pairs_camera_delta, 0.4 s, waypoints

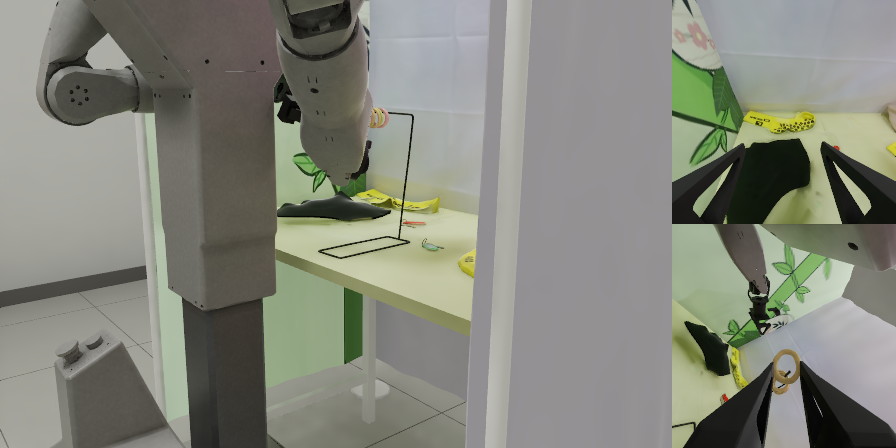R -8 -217 1171, -11 -53 84, 41 -80 -45, 30. L -18 -288 1593, 75 26 61, 60 13 -79, 89. Camera 338, -1 -98 -22

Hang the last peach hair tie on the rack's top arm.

R: position x=+9 y=-5 z=+14 rotation rx=+0.1 ry=+0.6 rz=-0.1 grip=+1 | L: position x=-2 y=-1 z=+2
